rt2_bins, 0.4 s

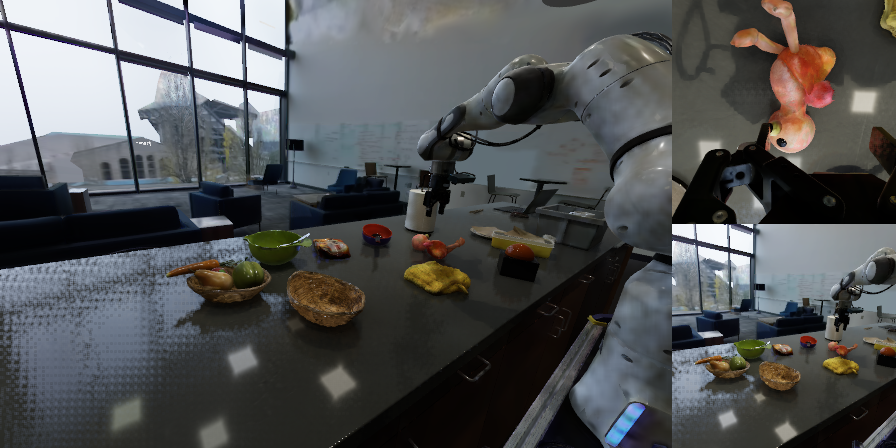R 611 -426 174, -1 0 -100, 1 100 0, 87. Camera 47 541 413, 75 -60 -28, -61 -79 6

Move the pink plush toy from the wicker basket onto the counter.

0 128 128 128 128 128 128 1
